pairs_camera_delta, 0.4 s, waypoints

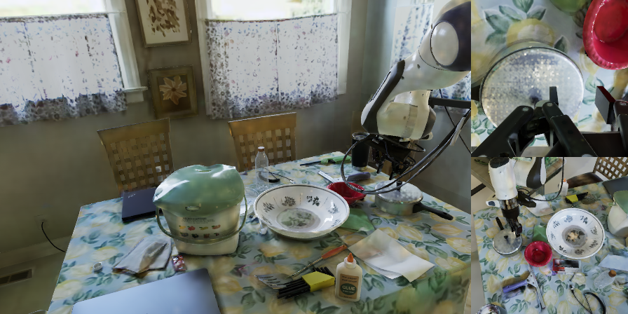R 543 60 1062, 5 79 61, -60 -46 65, 44. Camera 629, -7 -93 -37

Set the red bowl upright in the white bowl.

position x=-46 y=+36 z=-2 rotation rx=+7.8 ry=-6.6 rz=+14.7
